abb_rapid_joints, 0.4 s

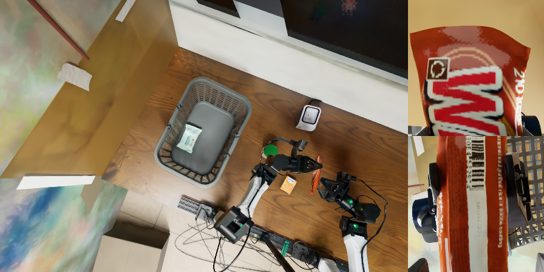R joints 7 76 48 26 -65 95, 320 -45 329, 29 96 -4, -12 0 -99, 57. L joints -18 93 58 36 57 -93, 370 -16 326, 27 -96 1, 3 1 100, 38. Camera 180 396 1390, 13 5 -99, 37 -93 0
T_ROB_R: MoveAbsJ [7.4,76.3,47.7,25.8,-65.2,95.4], vmax, fine, tool0;
T_ROB_R: g_MoveTo 57.3;
T_ROB_L: MoveAbsJ [-17.7,92.6,58.3,35.7,56.8,-93.4], vmax, fine, tool0;
T_ROB_L: g_MoveTo 37.9;

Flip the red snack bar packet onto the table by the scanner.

T_ROB_R: MoveAbsJ [10.8,76.1,47.7,27.1,-59.5,96.4], vmax, fine, tool0;
T_ROB_R: g_MoveTo 56.9;
T_ROB_L: g_MoveTo 35.5;
